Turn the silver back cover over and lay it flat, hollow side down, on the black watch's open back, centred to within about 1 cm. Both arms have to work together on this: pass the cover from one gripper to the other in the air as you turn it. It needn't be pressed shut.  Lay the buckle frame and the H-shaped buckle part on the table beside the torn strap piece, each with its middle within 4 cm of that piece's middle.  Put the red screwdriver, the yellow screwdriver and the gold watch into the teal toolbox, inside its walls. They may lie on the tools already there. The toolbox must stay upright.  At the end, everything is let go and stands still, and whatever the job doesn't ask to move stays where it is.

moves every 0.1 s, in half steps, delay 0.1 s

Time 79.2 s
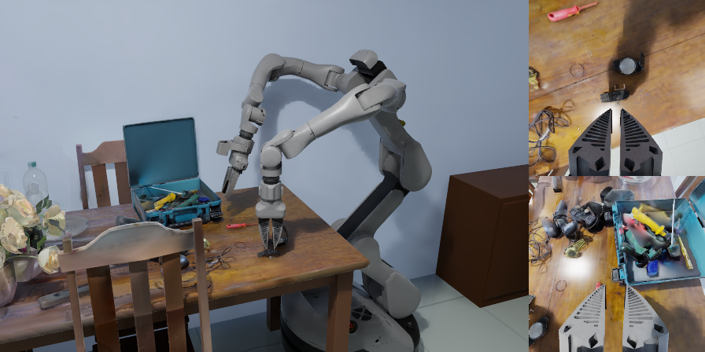C520 R463680690466594489468499595043e508571778 L507698614500600502600501497018e574562624

R526530473
R530548470
R534556465
R523538476
R514534484e501536490
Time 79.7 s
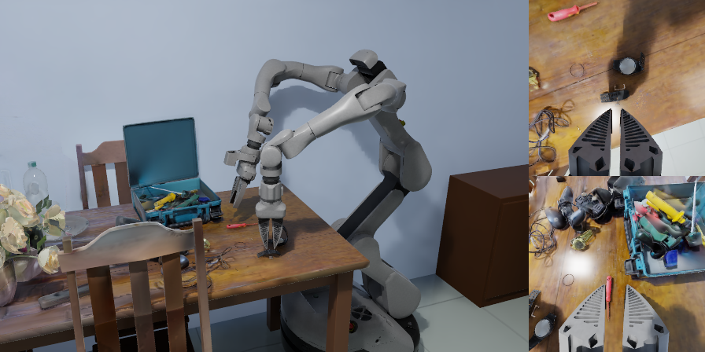C520 R471688683467594489468500595043e509576771 L507698614500600502600501497018e574562624

R507536487e503538492
R508542494
R506534496
R504528495
R503522497
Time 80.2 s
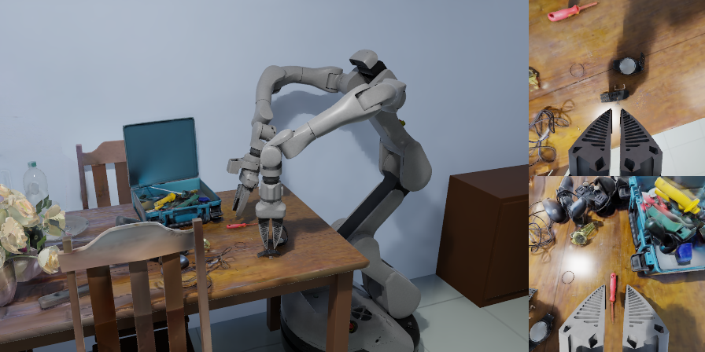C520 R473695680467594489468500595043e510582768 L507698614500600502600501497018e574562624

R503518497
R501516498
R499516497
R499516497
R501516498
